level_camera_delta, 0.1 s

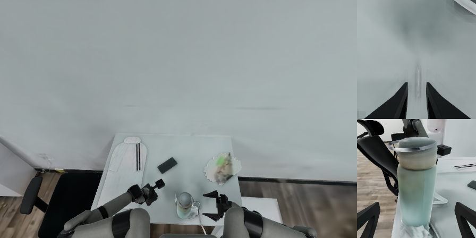R 111 1027 302, -99 3 10, 10 1 99, 89. L -169 1132 382, 29 94 19, 55 0 -83, 21. Camera 1180, -2 75 66, 100 3 0

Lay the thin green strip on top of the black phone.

R500500500500500500501 L501506499500500500501
